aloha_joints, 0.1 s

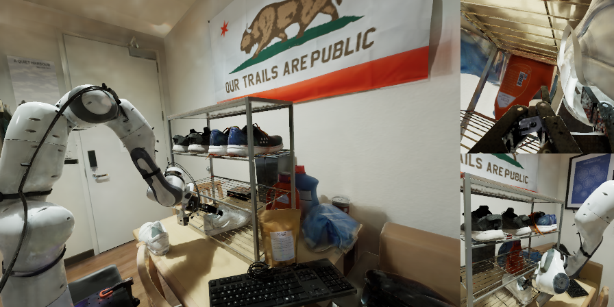R joints 28 16 -17 -133 -123 145 131, 615 39 131, 78 -37 -50, 23 92 -32, 40. Camera 86 -651 527, 67 73 -12, 73 -68 -7
[0.494, 0.285, -0.303, -2.326, -2.155, 2.533, 2.286, 0.45]

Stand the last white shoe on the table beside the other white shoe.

[0.467, 0.354, -0.299, -2.262, -2.215, 2.579, 2.355, 0.46]
